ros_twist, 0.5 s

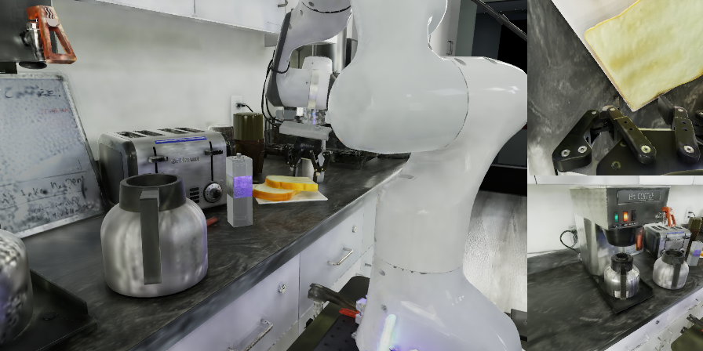R 430 -510 32, 11 -3 -99, 98 17 10, 57. Camera -99 511 313, 54 -81 -23, -83 -55 0

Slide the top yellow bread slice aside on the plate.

twist: {linear: {x: -0.006, y: 0.037, z: 0.000}, angular: {x: 0.00, y: 0.00, z: 0.00}}
gripper: {position: 0.057}
